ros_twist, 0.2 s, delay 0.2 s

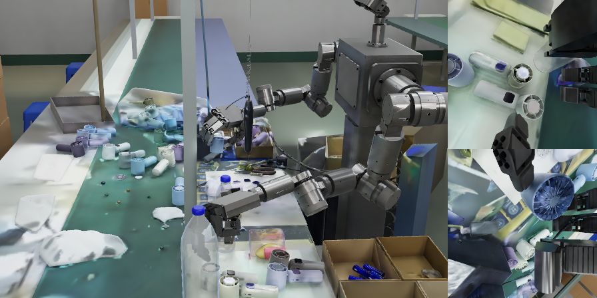R 506 -272 128, 36 0 -93, -91 -20 -35, 43, tips -59 -66 137, -73 -122 139, -43 -129 132, -6 -90 64. L 536 510 125, -2 5 -100, 62 78 3, 69, tips -59 73 136, -71 149 129, -49 175 130, -11 105 33. Camera 598 1772 865, -5 -94 -35, -100 6 0

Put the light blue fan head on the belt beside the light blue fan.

right_twist: {linear: {x: 0.238, y: 0.110, z: -0.045}, angular: {x: -0.19, y: 0.10, z: -0.24}}
right_gripper: {position: 0.000}
right_thumb: {thumb_x: 0.000, thumb_y: 0.000, thumb_z: 0.000}
right_index: {index_x: 0.000, index_y: 0.000, index_z: 0.000}
right_middle: {middle_x: 0.000, middle_y: 0.000, middle_z: 0.000}
right_ring: {ring_x: 0.000, ring_y: 0.000, ring_z: 0.000}
left_twist: {linear: {x: 0.000, y: 0.000, z: 0.000}, angular: {x: 0.00, y: 0.00, z: 0.00}}
left_gripper: {position: 0.072}
left_thumb: {thumb_x: 0.000, thumb_y: 0.000, thumb_z: 0.000}
left_index: {index_x: 0.000, index_y: 0.000, index_z: 0.000}
left_middle: {middle_x: 0.000, middle_y: 0.000, middle_z: 0.000}
left_ring: {ring_x: 0.000, ring_y: 0.000, ring_z: 0.000}
